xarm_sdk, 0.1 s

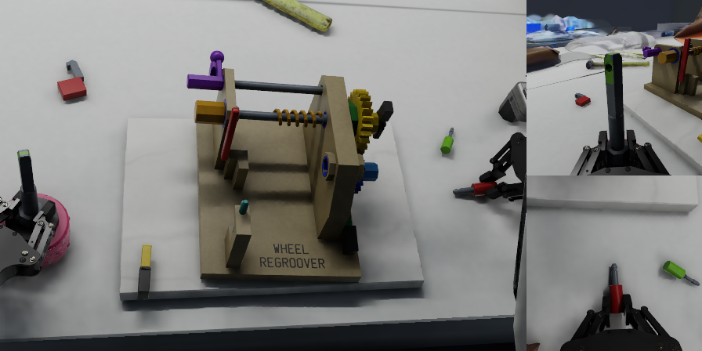R 483 -310 20, 2 52 -86, 100 1 3, 15. L 428 264 65, 85 -52 -1, -52 -85 0, 24. Camera 2 203 750, 55 -23 -81, -12 -97 19
right.set_servo_cartesian([483.1, -309.8, 20.1, 177.9, -31.1, 91.6])
right.set_gripper_position(179)
left.set_servo_cartesian([428.2, 263.8, 64.8, 168.6, -89.4, -20.3])
left.set_gripper_position(279)

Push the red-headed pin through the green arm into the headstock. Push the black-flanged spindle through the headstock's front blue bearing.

right.set_servo_cartesian([471.1, -280.7, 54.2, 164.8, -32.7, 98.8])
right.set_gripper_position(0)
left.set_servo_cartesian([427.0, 263.9, 79.4, 171.6, -89.2, -23.3])
left.set_gripper_position(0)
